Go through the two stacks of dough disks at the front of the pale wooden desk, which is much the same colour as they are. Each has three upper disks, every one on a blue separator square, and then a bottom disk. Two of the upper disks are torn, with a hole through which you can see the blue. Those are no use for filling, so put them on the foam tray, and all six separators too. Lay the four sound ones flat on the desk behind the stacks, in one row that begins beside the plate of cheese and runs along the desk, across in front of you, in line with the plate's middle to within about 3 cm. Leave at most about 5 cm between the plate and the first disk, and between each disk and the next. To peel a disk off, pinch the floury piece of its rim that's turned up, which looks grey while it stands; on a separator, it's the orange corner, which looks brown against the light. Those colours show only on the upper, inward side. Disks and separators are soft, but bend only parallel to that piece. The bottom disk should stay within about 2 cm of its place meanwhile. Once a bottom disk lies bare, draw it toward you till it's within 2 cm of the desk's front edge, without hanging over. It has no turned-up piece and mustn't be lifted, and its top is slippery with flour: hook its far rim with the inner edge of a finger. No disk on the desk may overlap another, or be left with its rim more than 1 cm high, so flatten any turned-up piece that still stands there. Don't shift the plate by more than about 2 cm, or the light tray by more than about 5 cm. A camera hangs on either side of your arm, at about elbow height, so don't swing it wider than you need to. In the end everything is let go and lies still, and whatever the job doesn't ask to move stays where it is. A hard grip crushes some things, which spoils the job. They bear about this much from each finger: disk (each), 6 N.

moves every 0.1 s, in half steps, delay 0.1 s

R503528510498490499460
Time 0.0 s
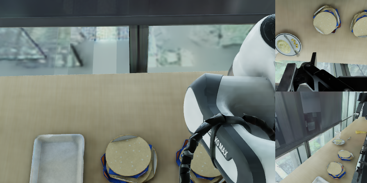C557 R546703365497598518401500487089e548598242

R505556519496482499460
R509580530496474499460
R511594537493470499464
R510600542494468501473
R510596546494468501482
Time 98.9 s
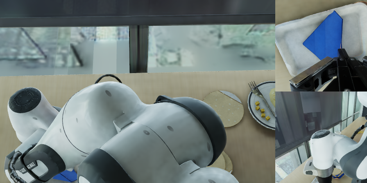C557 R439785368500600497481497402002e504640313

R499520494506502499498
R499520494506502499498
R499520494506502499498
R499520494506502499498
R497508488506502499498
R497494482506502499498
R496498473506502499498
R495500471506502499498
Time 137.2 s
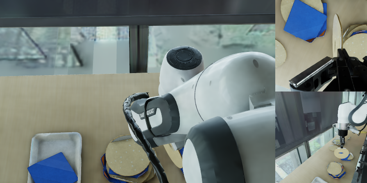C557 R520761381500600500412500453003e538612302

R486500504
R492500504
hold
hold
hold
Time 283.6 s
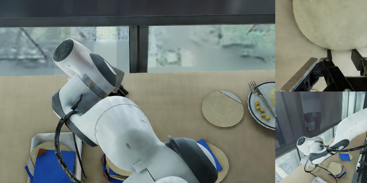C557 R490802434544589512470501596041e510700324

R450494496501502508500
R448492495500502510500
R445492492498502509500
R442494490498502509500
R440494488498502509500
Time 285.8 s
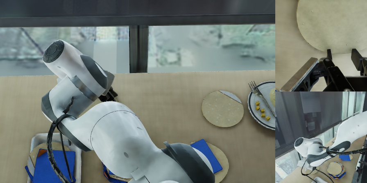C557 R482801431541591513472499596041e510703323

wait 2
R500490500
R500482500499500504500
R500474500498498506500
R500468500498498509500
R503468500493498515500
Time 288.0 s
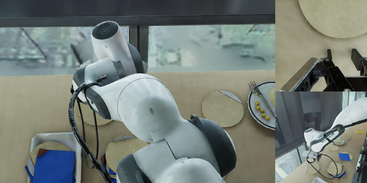C557 R490802435513599503468502595041e516686330

R473490496501494508500
R473490496499494507500
R473490496499494507500
R473490496499494507500
R477490497501496506500
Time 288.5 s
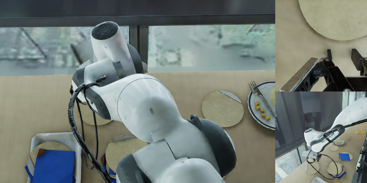C557 R488802434512599503467501594041e516686330

R485490496
R497490498
R504490498
R506490499
R506494499
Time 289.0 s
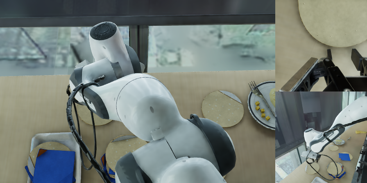C557 R485802434510599503465500594040e515685330

R504498498
hold
hold
hold
hold
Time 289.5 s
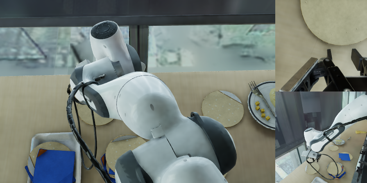C557 R486801434510599503466501594040e515684330

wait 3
R499504502
R499506502
R500510503
R500514503
R500516503
R500520503
R500520503
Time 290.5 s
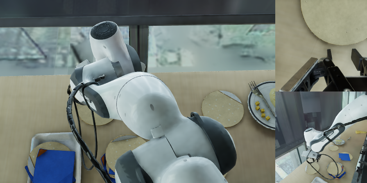C557 R486801434510599503465501594040e515684330

R499518504
R499516507
R492514507
R486514504
R480514502
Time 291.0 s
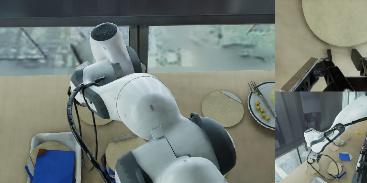C557 R486802433510599502465501594040e515684330

R476516501
R474520500
R473520499
R471522498
R471522495
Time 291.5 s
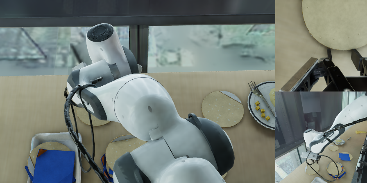C557 R483802432510599503464501593040e514684329

R469522494
R471522492
R469522491
R470522489
R470522486
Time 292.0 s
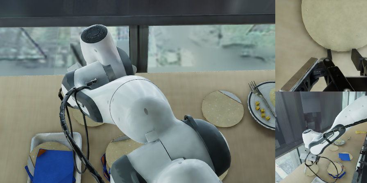C557 R479802432509599504464500593040e513685329

R470522486
R470522486
R471522485
R471520485498506499500
R471520485498506499500
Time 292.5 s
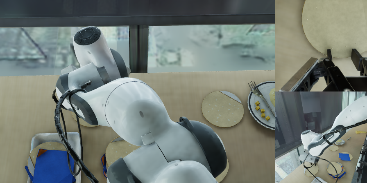C557 R475802431509599504463500593040e511686328

R471522485498506499500
R471524485498506499500
R479524488498506499500
R479524488498506499500
R479526488498506499500
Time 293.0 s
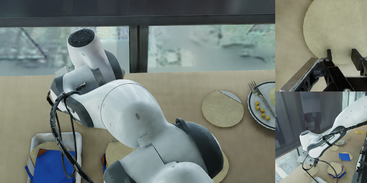C557 R471802429509599504463499593040e510686327

R479526488498506499500
R476524486498506499500
R473524486498506499500
R476526486498506499500
R480526487498506499500
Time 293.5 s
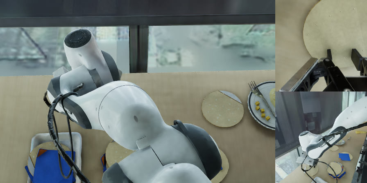C557 R469802429509599504463500593040e510687327

R486526489498506499500
R489526491498506499500
R490524490498506499500
R500500500500500500500
hold
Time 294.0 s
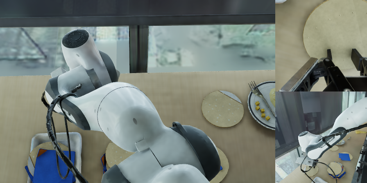C557 R468802428509599504464500593040e509688326

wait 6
R500492500
R502482501
R516482505
R530480511
R543480519
R553482524
R542482521
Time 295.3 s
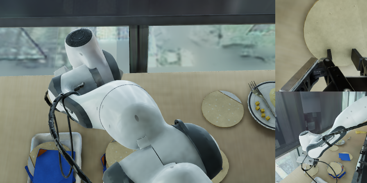C557 R471802429510599503464500593040e510687327

R538484520
R532484518
R530484516
R524484514
R520486513
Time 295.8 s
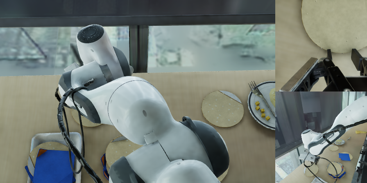C557 R478802431510599503465500594040e513686328

R518490512
R518492512
R516492512
R513496513
R508500512
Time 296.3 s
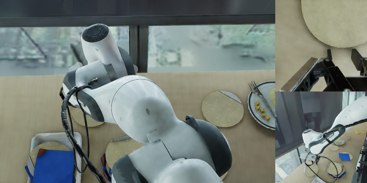C557 R481802432510599503465501594040e514686329

R504500511
R504500511
R503500512
R503498512
R503498512
R503498512
R503498512
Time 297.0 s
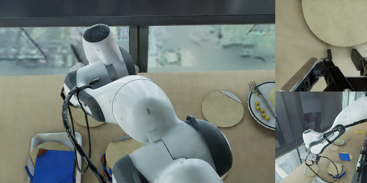C557 R481802432510599503464501593040e514686329

R503498510
R499498507
R499500504
hold
hold
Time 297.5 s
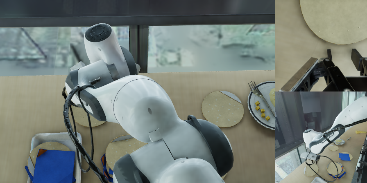C557 R482802433509599504463500593040e515686329

hold
hold
hold
hold
R498504499
R498506499
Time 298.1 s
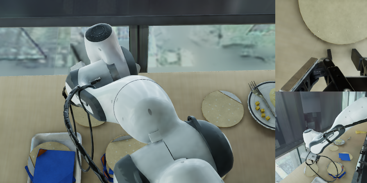C557 R482802434509600504463499593040e515687329

R498508499
R501512498
R502512497
R502514494
R502514494e501520498
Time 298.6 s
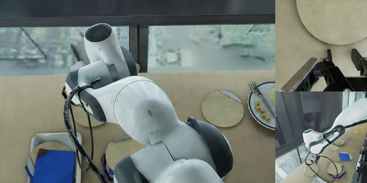C557 R481802434509600505463499593041e515687329

R503512492e501518498
R503512492
R503512492e501518498
R500500500500500500500
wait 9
R495502496
R491502495
R485502493
R482502491
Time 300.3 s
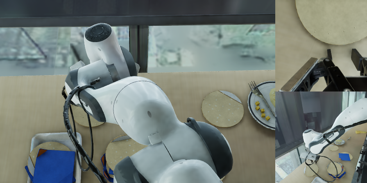C557 R481802435509600505463499593041e514688329

R479502488
R479502488
R479502488
R479504488
R478506485
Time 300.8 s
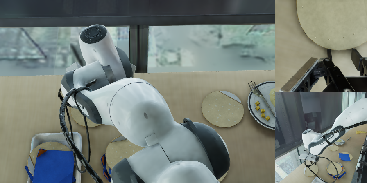C557 R478802434509599505461498592041e513688328

R477506484
R475506483498506499500e492510494
R474506482497506500500e492512494
R474508482496506499500
R475510480496506499500
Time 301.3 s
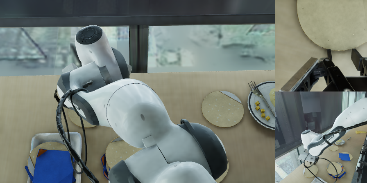C557 R475802433509599506460498592041e512688328

R476510479496508499500
R476510479498508499500
R476510479497508498500
R475510477496508499500
R477510477496508499500
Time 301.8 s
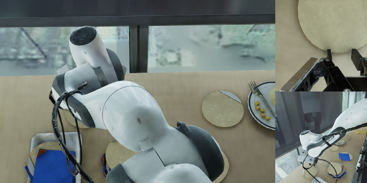C557 R472802432509599505460499592041e511689327

R479510478496508499500
R479508478497508500500
R477508477496508499500
R477508477496508499500
R476506476496508499500
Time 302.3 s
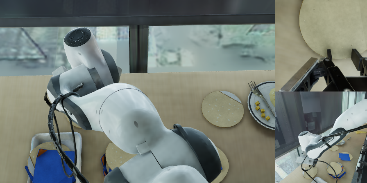C557 R469802430509599505460499592041e510690326

R482506481498508499500
R488506483498508499500
R494506485498508499500
R497506488497508500500
R500500500500500500500
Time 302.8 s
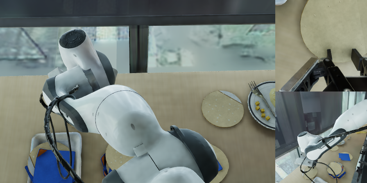C557 R466802429509599505460499592041e509691326

hold
hold
hold
hold
hold
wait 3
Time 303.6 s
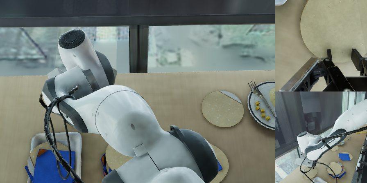C557 R466802429510599505460499592041e509691326

hold
hold
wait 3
R502484497
R504468495
R511434483497498508500
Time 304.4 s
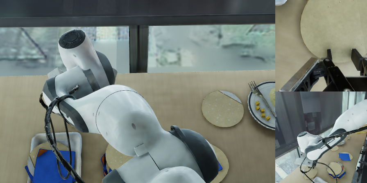C557 R466802429509599505460499592041e509689326

R518402474493496512500
R535376456489490514500
R550362440486486514500
R570388425488478511500
R584420411489474507500
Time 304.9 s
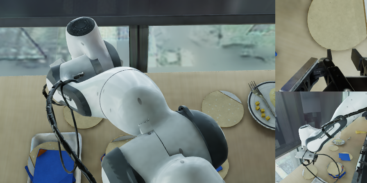C557 R469789428503600504455498589041e511672327

R594450404491472505500
R576468417495478503500
R577474423496478502500
R581474427499476502500
R591474427499472502500
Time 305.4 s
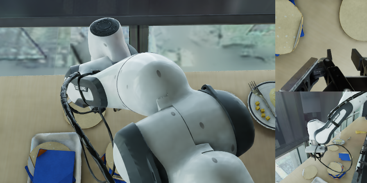C557 R481784418500600500442500581041e517653326

R579472440500478500500
R583470441500476500500
R585468438502474501500
R592470433502470501500
R579470443502478501500
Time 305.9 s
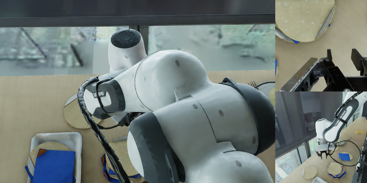C557 R493785409500600499429501571041e523644324

R582470442502476501500
R584470439503474500500
R592470435503470500500
R578472444503478500500
R582470442502478501500
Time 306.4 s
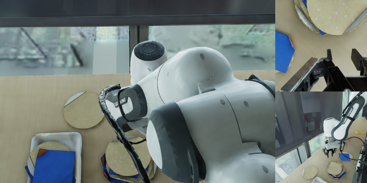C557 R506785401500600499419500558041e530637323

R583470441502474501500
R590472439503472500500
R578472447503478500500
R571472449501480498500
R562472455503482500500
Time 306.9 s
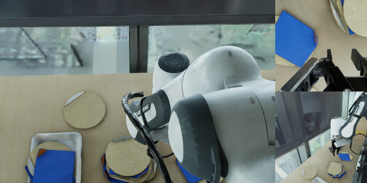C557 R519785393499600499411500545041e537632321

R555472460503484500500
R550474463503486500500
R546474468503490500500
R540474473503492500500
R537474476503492500500
